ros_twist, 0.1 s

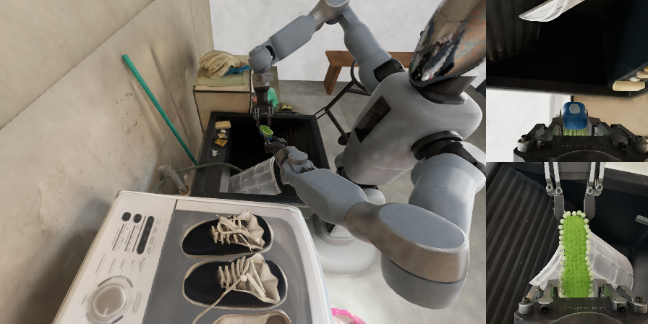R 439 -168 384, -12 46 -88, 97 26 0, 41. L 421 -104 396, 24 -89 -38, 97 26 1, 29. Camera 502 524 1015, 3 -62 -79, -100 -5 0

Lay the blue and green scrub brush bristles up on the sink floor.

right_twist: {linear: {x: -0.003, y: 0.003, z: 0.005}, angular: {x: 0.01, y: 0.00, z: 0.05}}
right_gripper: {position: 0.022}
left_twist: {linear: {x: 0.005, y: 0.005, z: -0.007}, angular: {x: 0.00, y: 0.00, z: 0.00}}
left_gripper: {position: 0.018}
